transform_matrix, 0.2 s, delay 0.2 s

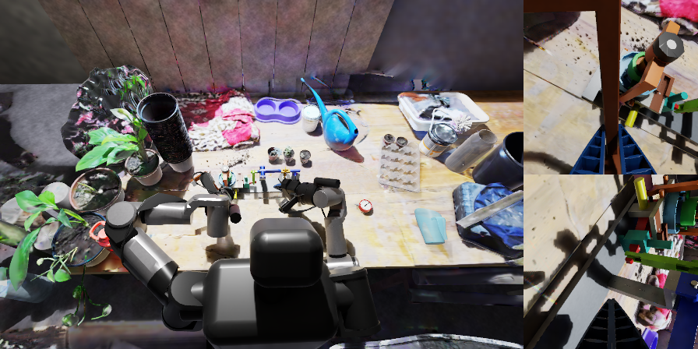R 481 -60 78, 46 67 -59, 33 49 81, 0. L 409 174 157, 65 13 -75, 45 -86 24, 12. Camera -89 27 1154, 51 -2 -86, -3 -100 1
right matrix: -0.826 0.328 0.459 0.481 0.563 0.487 0.667 -0.060 -0.005 0.809 -0.587 0.078; gripper: 0.000
left matrix: 0.615 0.452 0.646 0.409 0.498 -0.858 0.126 0.174 0.611 0.245 -0.753 0.157; gripper: 0.012

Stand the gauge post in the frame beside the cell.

right matrix: -0.873 0.278 0.401 0.497 0.488 0.497 0.718 0.013 0.001 0.822 -0.569 0.033
left matrix: 0.461 0.179 0.869 0.456 0.199 -0.975 0.095 0.130 0.865 0.129 -0.485 0.140; gripper: 0.000
